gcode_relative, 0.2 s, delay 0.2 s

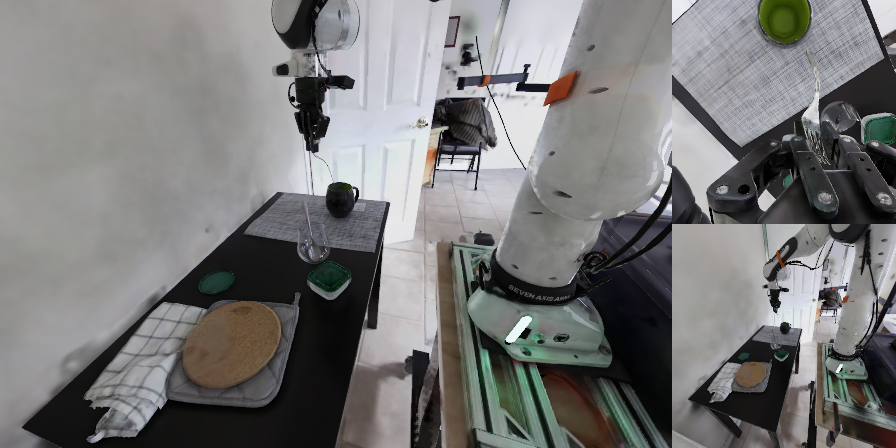R 498 -247 278, 4 6 -100, -83 55 0, 21. Camera 208 414 479, 28 -80 -54, -95 -30 -4

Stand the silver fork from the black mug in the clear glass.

G91 G1 X-3.3 Y49.4 Z0.3 A1.9 B-1.3 C-0.1 S0.4
